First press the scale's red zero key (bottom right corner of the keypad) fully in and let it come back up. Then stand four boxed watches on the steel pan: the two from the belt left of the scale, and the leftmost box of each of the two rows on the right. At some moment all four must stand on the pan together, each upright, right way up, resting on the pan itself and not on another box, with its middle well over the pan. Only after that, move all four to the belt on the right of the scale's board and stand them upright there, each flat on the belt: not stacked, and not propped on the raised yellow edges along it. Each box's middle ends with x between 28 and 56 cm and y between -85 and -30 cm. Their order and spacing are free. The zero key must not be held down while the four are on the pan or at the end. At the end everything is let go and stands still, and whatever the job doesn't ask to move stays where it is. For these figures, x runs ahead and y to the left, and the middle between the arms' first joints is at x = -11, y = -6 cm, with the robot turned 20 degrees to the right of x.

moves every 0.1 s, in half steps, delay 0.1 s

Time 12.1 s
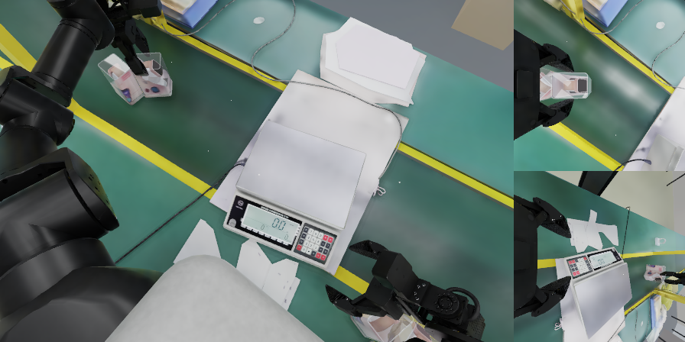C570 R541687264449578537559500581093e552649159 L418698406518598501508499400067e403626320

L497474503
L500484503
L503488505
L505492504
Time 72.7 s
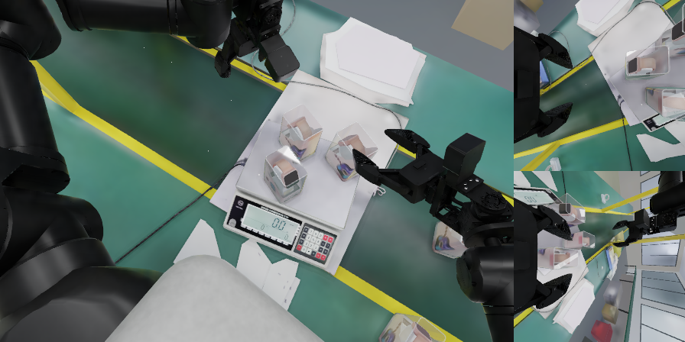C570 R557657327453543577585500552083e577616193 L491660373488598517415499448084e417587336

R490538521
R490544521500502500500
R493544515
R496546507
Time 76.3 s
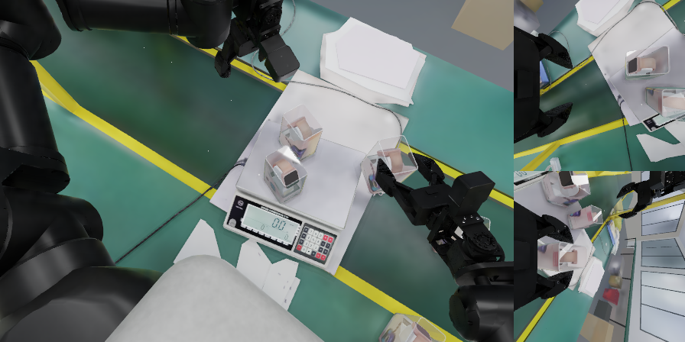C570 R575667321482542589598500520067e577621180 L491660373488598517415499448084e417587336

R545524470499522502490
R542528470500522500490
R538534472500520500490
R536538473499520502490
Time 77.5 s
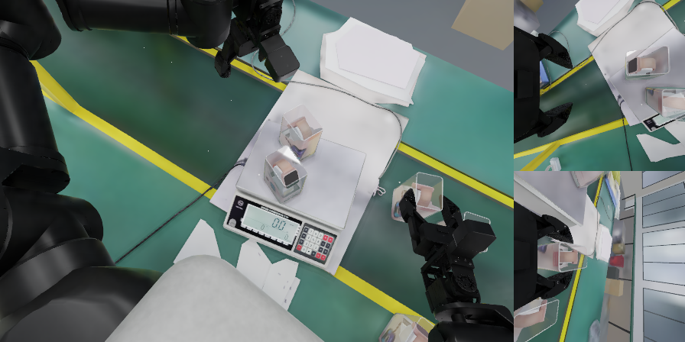C570 R601687306522542588597500476067e571631168 L491660373488598517415499448084e417587336

R527554481500516500490
R523556483497514500490
R509552489497508500490
R503546497
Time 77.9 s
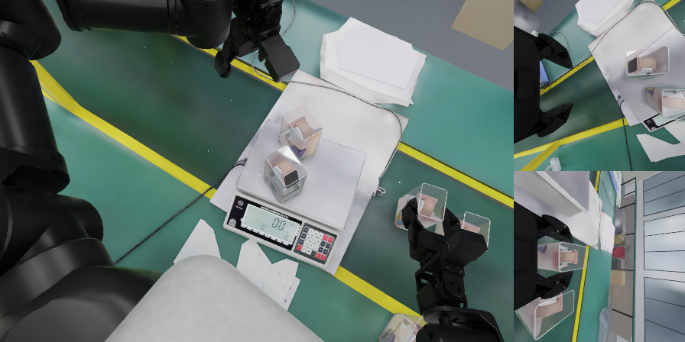C570 R607697303531542585594500465067e568635169 L491660373488598517415499448084e417587336

R496530499500500500517
R494516498499498502517
R494506500500498500515
R497506500500500500507
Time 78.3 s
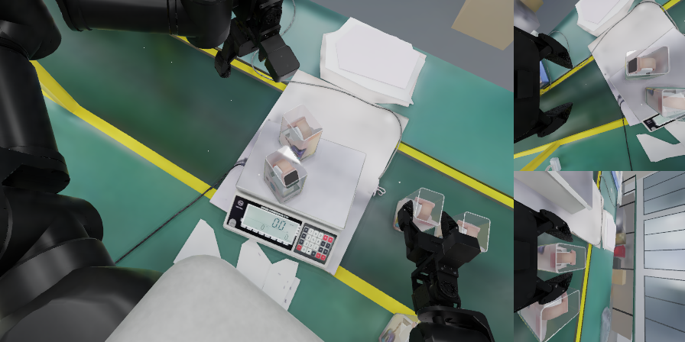C570 R607701302532542585594500465076e567637171 L491660373488598517415499448084e417587336

R496496499
R496484499
R497468495
R498460490
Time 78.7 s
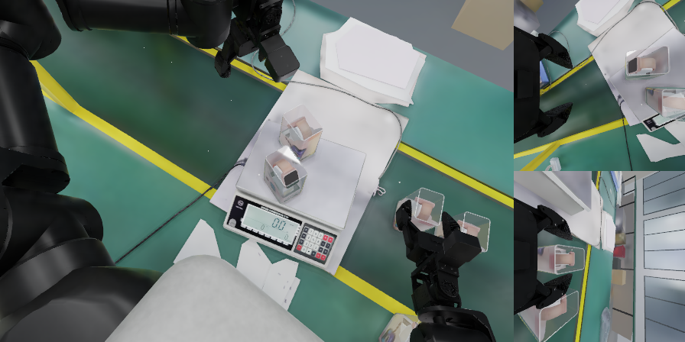C570 R607699302532542585594500465083e567636169 L491660373488598517415499448084e417587336

R496462489
R494466489
R498482493
R498494499
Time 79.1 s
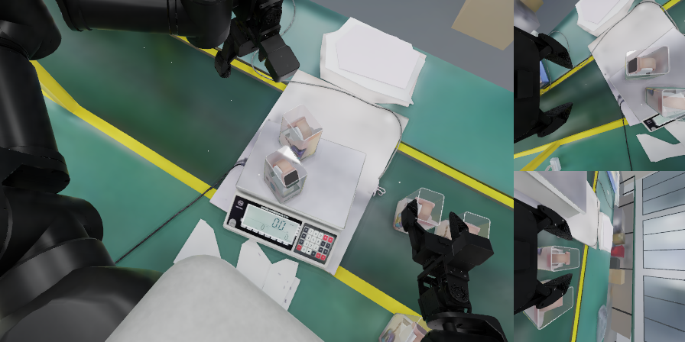C570 R606691301532542585594500465083e570633166 L491660373488598517415499448084e417587336

R498504499
R498504499
R498504499
R498504499
hold
R461482524502488501500e506494508
R361430579505460504500e518480528
R237368619509424505500e528460553
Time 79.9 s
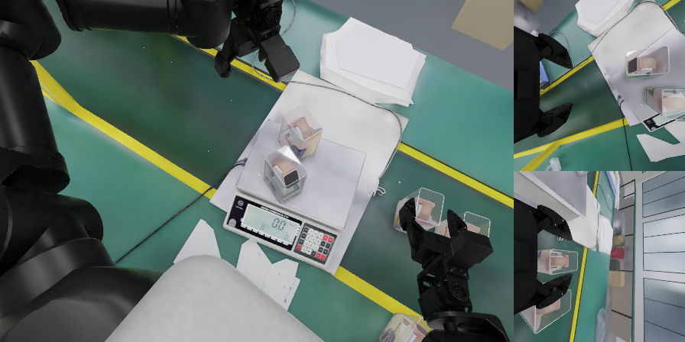C570 R600689304526542587596501471083e571632166 L491660373488598517415499448084e417587336

R305394583509446502500e520472541
R276394545505438497500e523462544
R206404501497416495500e528444553
R277410501503438497500e519458543
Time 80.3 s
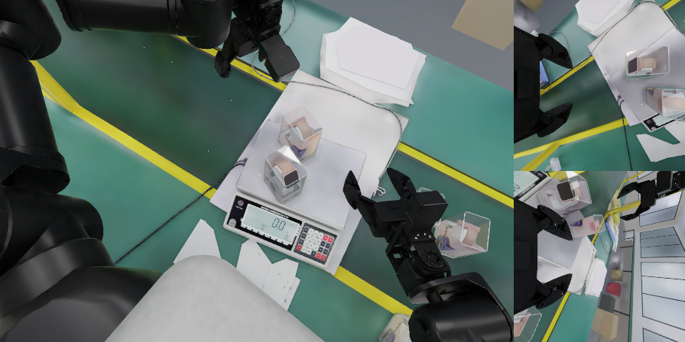C570 R552668317482540590598503519083e575625175 L491660373488598517415499448084e417587336

R337448468498452493500e515462531
R372478456494460492500e512468523
R412474474500474497500e507480516
R485496493
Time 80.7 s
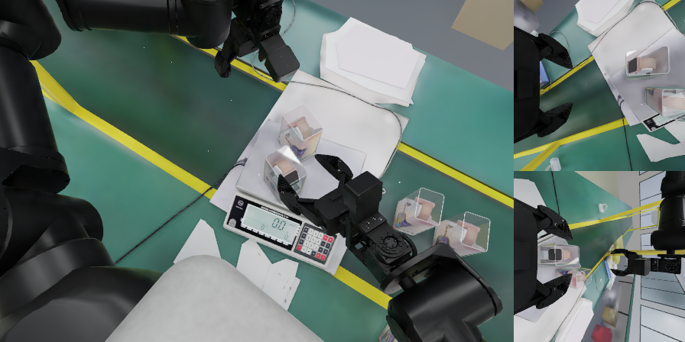C570 R518657313454542579587501550083e578618182 L491660373488598517415499448084e417587336

hold
hold
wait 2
R496514507
R491526516
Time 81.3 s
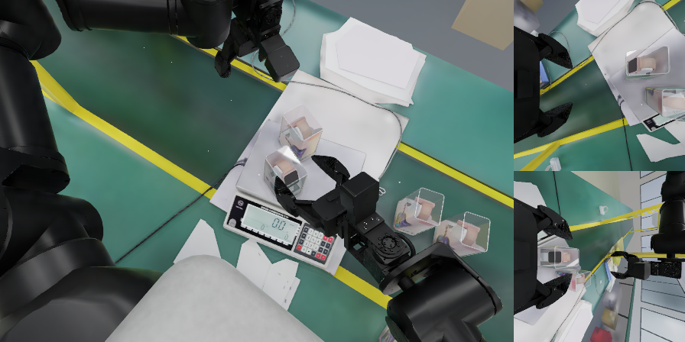C570 R517657312453542578586500552083e578617183 L491660373488598517415499448084e417587336

R485538521
R482544521
R487546512
R490544505
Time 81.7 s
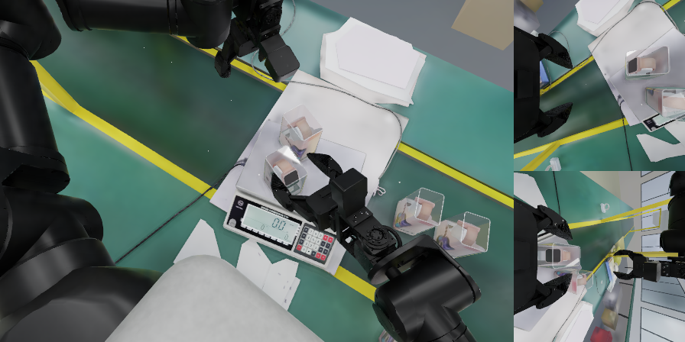C570 R515664316453542578586500552083e576621186 L491660373488598517415499448084e417587336

R496528502
R496524502
R497524500
R496522499
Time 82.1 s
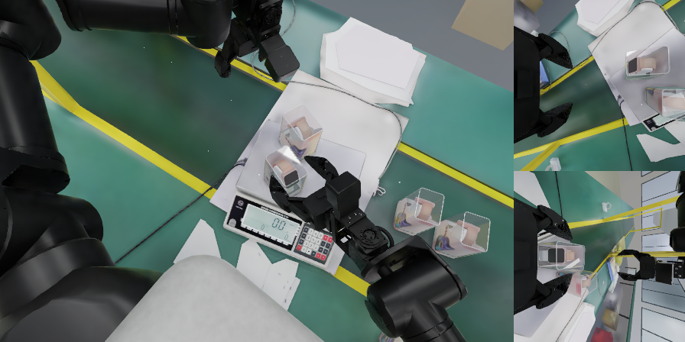C570 R515670317453542578586500551083e575623187 L491660373488598517415499448084e417587336

R496510499500498500470
R494500500500498500470
R497502500500500500476
R497502500500500500487
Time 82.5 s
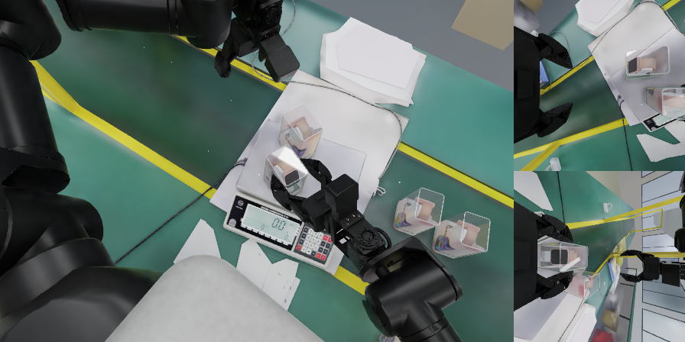C570 R514672316453542577585500552067e574624187 L491660373488598517415499448084e417587336

R497490500500500500487
R497480500500500500487
R497474500
R503468503
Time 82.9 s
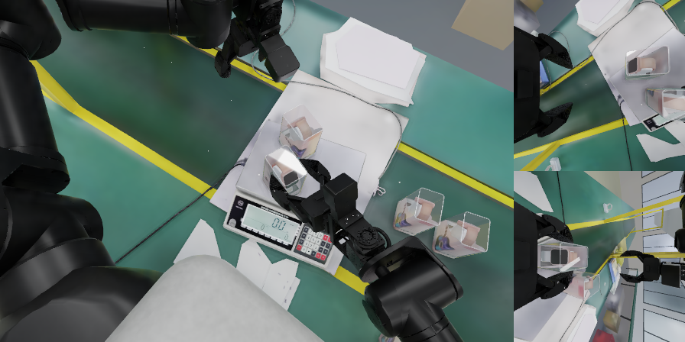C570 R514671316453543577585501552067e574624187 L491660373488598517415499448084e417587336

R503478503
R503488503
R502494501
R502494501
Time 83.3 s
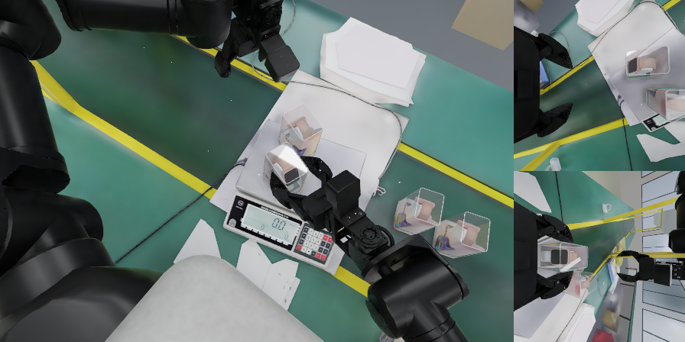C570 R514668316453543577585500552067e575622187 L491660373488598517415499448084e417587336

R502494501
R502494501
R502496501
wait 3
R518498492500504500490
R535500480500510500490
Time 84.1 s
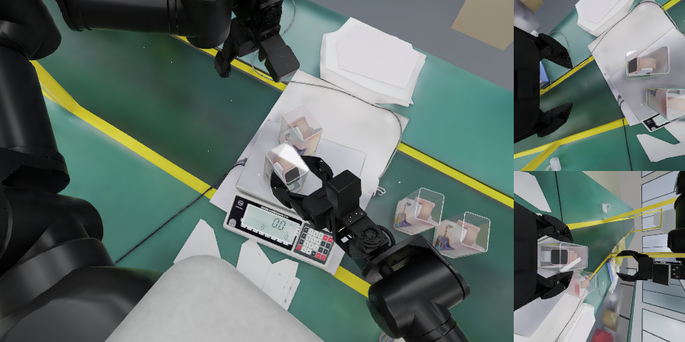C570 R514667316453543577586500552067e575622186 L491660373488598517415499448084e417587336

R551500475500514500490
R550500472502514501490
R552500471502514501490
R552502471500514500490
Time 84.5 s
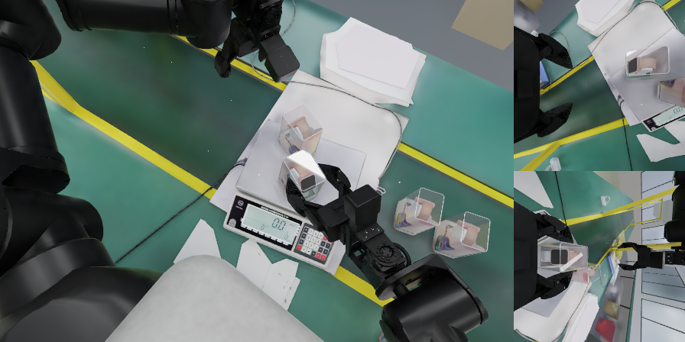C570 R525667311461542582590500544067e577621178 L491660373488598517415499448084e417587336

R552502471500514500490
R552500471500514500490
R552502471499516502490
R552500471499516502490
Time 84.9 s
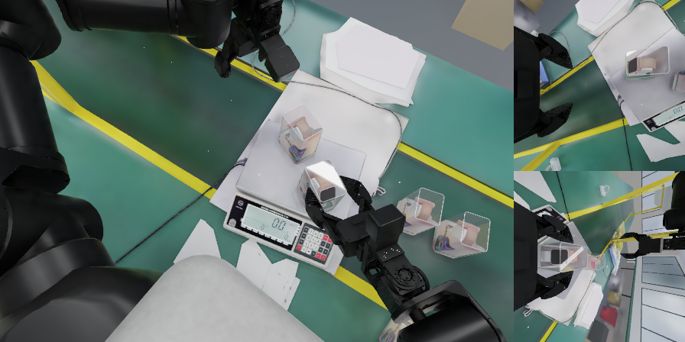C570 R536667305469542585594500534067e578619169 L491660373488598517415499448084e417587336

R552500471500514500490
R553502472500514500490
R552502471500514500490
R552502471500516500490
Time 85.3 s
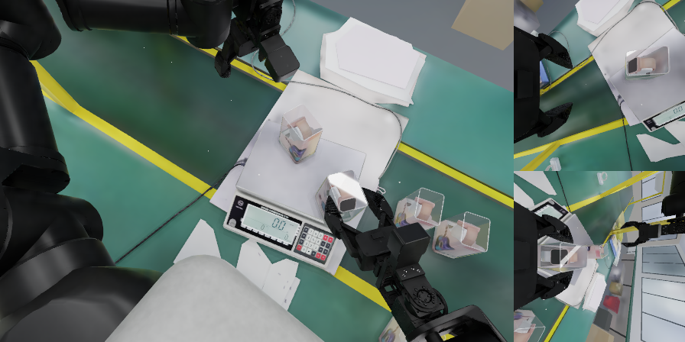C570 R545667300477543588597500525067e578618161 L491660373488598517415499448084e417587336

R552502471500516500490
R552502471502514501490
R552506471502514501490
R553510469499514502490
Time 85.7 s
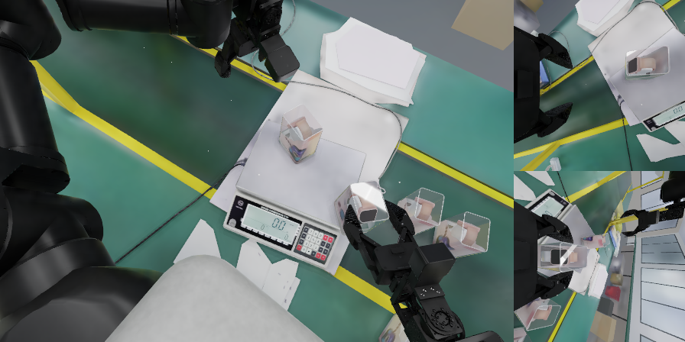C570 R557667294488542590599500513067e576616153 L491660373488598517415499448084e417587336

R552514471499514502490
R553514472500514500490
R553522472498514499490
R555524470498514499490
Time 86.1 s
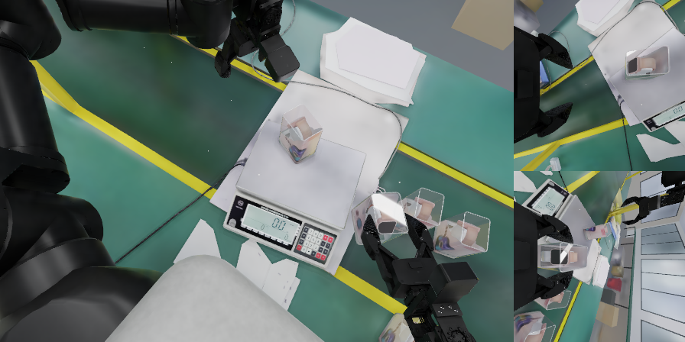C570 R568669288496542591600500504067e575614147 L491660373488598517415499448084e417587336

R552526471500512500490
R552530471499512502490
R549534471499512502490
R546534471499510502490
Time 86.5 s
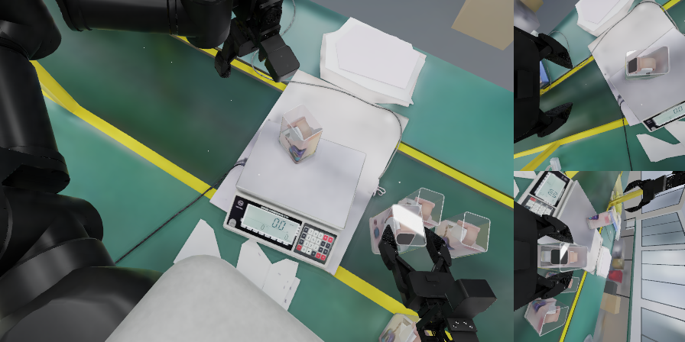C570 R578673283505542591600500495067e573614143 L491660373488598517415499448084e417587336

R546538471497510500490
R549536471498512499490
R546534471500512500490
R547536469499510502490
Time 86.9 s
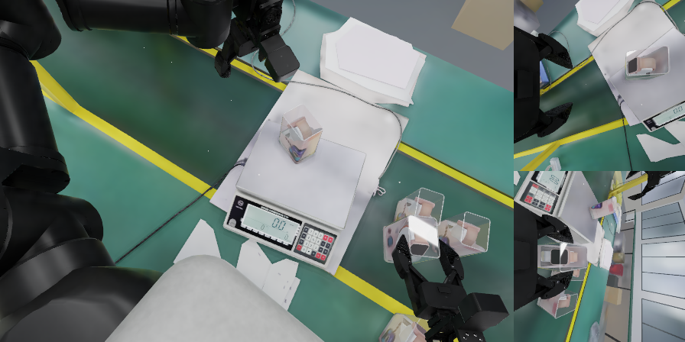C570 R588678278511541590599500487067e572614141 L491660373488598517415499448084e417587336

R547536469497510500490
R549536471497512500490
R547536469500512500490
R547536469500512500490
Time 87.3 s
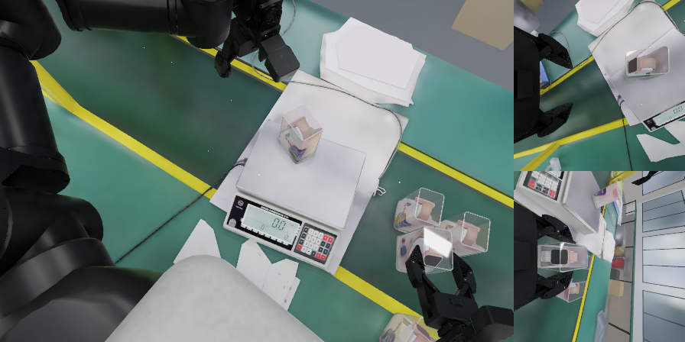C570 R598684273518542589598500480067e571615140 L491660373488598517415499448084e417587336

R546538471497510500490
R545534473499510502490
R546532474499510502490
R545536473499512502490
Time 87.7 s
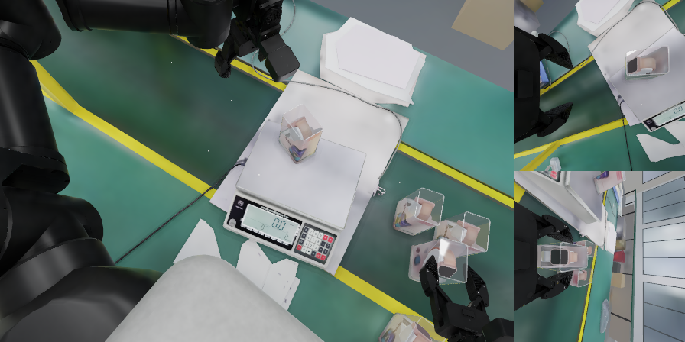C570 R607689268524542588596500473067e570617140 L491660373488598517415499448084e417587336

R542538476500510500490
R538542477500510500490
R524546484
R508548494
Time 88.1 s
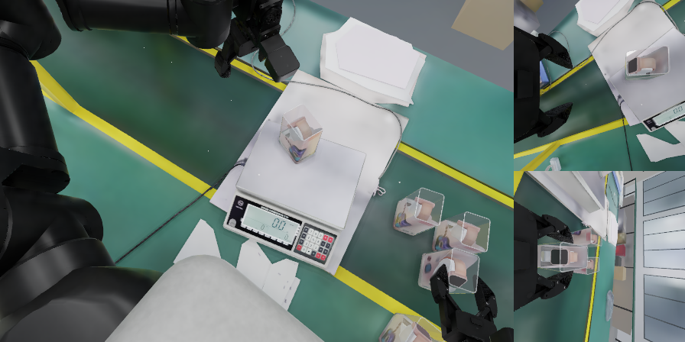C570 R616697263531542585594500465067e570620141 L491660373488598517415499448084e417587336

R497532497499500502517
R497516497499500502517
R498504499500500500515
R498504499500500500507
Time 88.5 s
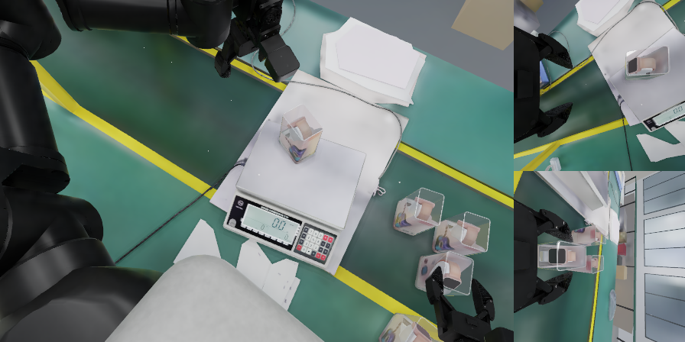C570 R617701262532542585594500465079e569623143 L491660373488598517415499448084e417587336

R497494497
R497482497
R498468493
R499460492
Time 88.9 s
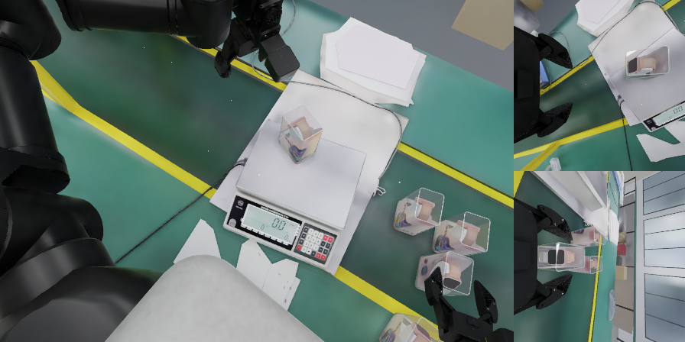C570 R616700262531542585594501465083e569622142 L491660373488598517415499448084e417587336

R498464487
R496466489
R498482493
R500494497
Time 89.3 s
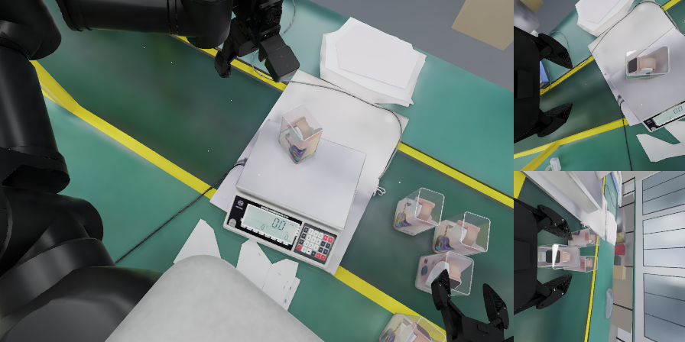C570 R616691260532542585594501465083e569617138 L491660373488598517415499448084e417587336

R498504499
R498504499
R500504497
R498504499
hold
R490502515500496500500e502504507
R463498558502486501500e509516529
R425488618503472503500e517530560
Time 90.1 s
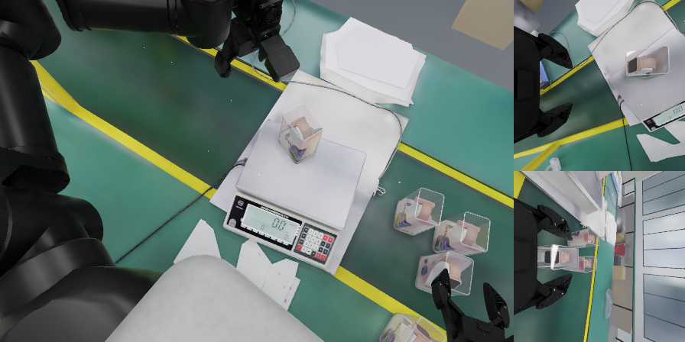C570 R615691262530542586594501467083e570617140 L491660373488598517415499448084e417587336

R389474666505460504500e521538592
R360452696507450504500e522540619
R337436705507446501500e518534639
R318420699506444500500e509524653
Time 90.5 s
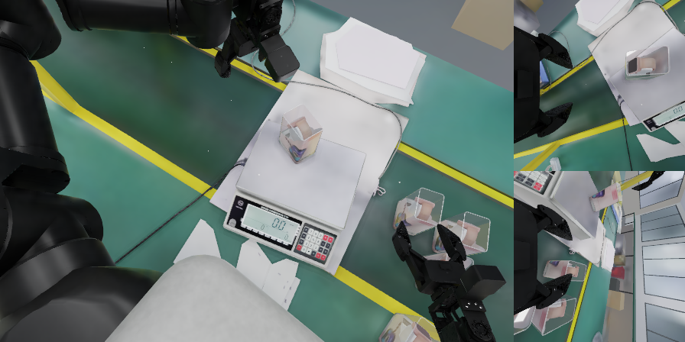C570 R589687295501541591600504497083e573624158 L491660373488598517415499448084e417587336

R304410679504444498500e498512656
R306404652504448495500e487498650
R316410622502452494500e479488638
R341420590500460494500e476482617
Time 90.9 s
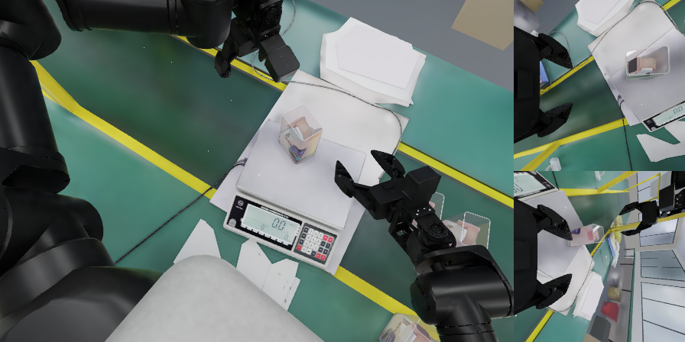C570 R549671328467541585593503535083e573626187 L491660373488598517415499448084e417587336

R380438560500472494500e477482588
R429460534501484496500e485488551
R475486513500494497500e493494520
hold
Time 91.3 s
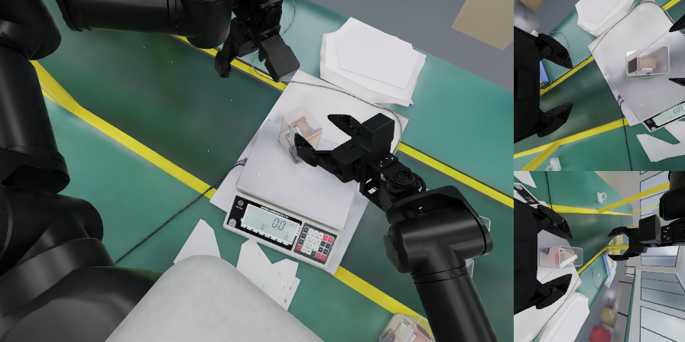C570 R528661339453542578586500551083e569624203 L491660373488598517415499448084e417587336

hold
hold
hold
R491510513500498500500
R482522527
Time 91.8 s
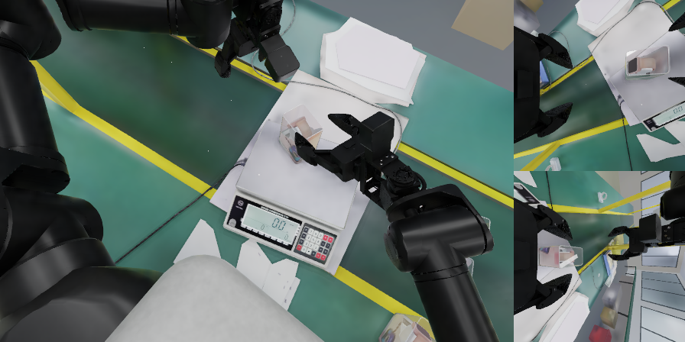C570 R528661339453542578586500552083e568624204 L491660373488598517415499448084e417587336

R479536527
R483546520
R491534508
R494530500
